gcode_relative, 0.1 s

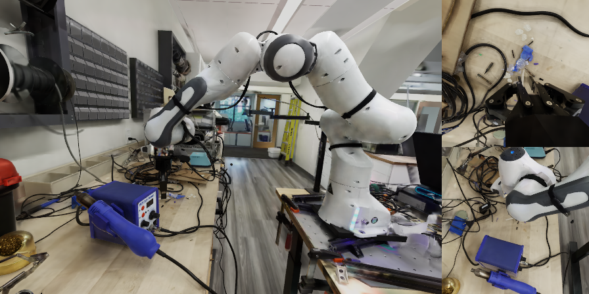R 654 -98 25, -2 0 -100, -35 94 1, 26. Camera 417 566 361, 2 -98 -19, -100 -3 5

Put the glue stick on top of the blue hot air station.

G91 G1 X-0.3 Y0.1 Z-1.0 A0.0 B0.0 C0.0 S25.8
